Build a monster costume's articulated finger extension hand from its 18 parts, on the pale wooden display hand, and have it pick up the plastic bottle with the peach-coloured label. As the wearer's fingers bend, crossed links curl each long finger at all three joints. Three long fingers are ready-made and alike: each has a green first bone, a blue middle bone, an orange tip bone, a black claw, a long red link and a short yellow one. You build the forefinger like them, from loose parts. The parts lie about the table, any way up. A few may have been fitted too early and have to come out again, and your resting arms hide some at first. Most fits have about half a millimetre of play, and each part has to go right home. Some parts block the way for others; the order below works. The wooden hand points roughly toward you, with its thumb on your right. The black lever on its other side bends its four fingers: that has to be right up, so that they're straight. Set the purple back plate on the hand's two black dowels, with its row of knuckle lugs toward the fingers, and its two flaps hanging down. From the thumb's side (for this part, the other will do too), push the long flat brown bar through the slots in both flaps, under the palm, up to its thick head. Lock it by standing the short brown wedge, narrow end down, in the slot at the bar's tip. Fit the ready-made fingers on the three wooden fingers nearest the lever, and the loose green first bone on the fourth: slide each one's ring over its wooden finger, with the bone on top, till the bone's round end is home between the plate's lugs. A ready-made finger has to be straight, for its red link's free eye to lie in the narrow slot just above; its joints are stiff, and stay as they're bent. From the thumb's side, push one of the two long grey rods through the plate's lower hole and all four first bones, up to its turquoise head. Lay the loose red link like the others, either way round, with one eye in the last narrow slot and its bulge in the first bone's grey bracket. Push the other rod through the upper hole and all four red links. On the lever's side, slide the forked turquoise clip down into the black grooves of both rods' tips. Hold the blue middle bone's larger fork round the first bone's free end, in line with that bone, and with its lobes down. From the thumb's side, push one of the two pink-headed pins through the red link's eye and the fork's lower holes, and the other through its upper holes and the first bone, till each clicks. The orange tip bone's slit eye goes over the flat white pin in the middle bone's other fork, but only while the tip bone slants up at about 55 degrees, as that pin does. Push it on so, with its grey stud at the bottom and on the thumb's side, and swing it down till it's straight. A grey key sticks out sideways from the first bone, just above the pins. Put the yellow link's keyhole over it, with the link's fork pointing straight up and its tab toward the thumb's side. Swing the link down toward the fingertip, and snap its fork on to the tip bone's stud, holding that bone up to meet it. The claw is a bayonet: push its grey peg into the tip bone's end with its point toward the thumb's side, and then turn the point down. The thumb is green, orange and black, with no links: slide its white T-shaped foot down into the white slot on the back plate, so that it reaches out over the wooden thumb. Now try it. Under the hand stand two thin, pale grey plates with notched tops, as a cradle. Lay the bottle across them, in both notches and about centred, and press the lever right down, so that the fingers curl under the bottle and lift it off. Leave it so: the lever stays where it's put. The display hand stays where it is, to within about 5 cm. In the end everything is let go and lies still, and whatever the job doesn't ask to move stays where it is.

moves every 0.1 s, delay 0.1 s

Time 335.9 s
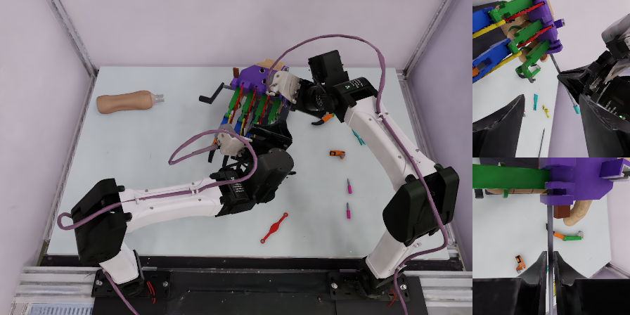C559 R538685398471578556531452582006 L516674371502519598542411517062

R484498506
R484498506500499503495
R484499506500498503495
R484499507501498503495
